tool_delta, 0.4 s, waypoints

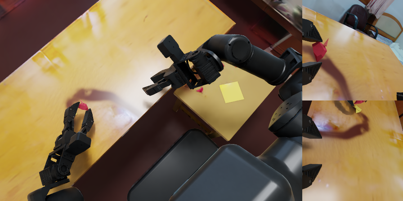R -4 819 248, -62 79 -1, 49 39 78, 55. L -247 824 160, 4 50 87, 67 63 -39, 43. Camera 904, 0 97 23, 100 0 0

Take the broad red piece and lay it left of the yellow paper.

R389615452461490528501 L440477459476459480488
